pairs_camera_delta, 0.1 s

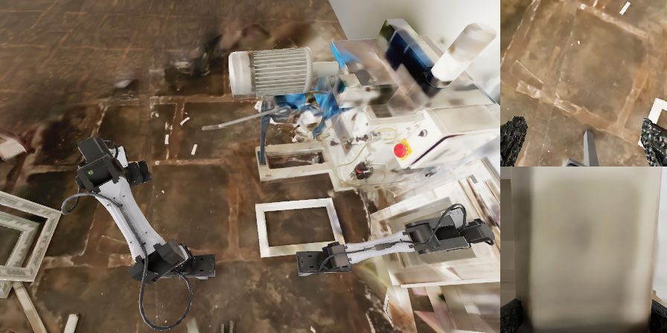R 940 252 947, 85 -15 50, 37 -49 -79, 70. L -393 43 746, -21 11 97, 90 -37 24, 94. Camera 1375, 2 -51 -86

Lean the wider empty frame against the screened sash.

R: position x=+3 y=+10 z=+14 rotation rx=-0.7 ry=+1.6 rz=+0.2 grip=-42 | L: rotation rx=+0.0 ry=+0.1 rz=+0.1
